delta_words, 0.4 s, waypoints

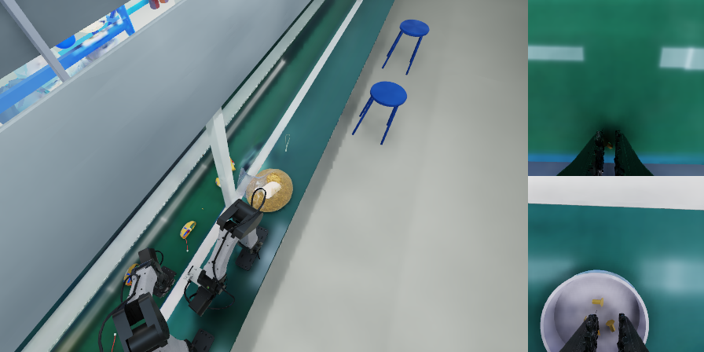R -232 1126 198, -33 93 18, 45 -2 89, 15. L -395 1143 197, 1 100 0, 44 0 90, 10. Camera 1147, 0 84 54, 100 0 0

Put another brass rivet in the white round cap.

R left 16 up 48 away 74 tipnear 3 tipright 3 close 1 L right 1 down 2 near 3 tipnear 1 close 10
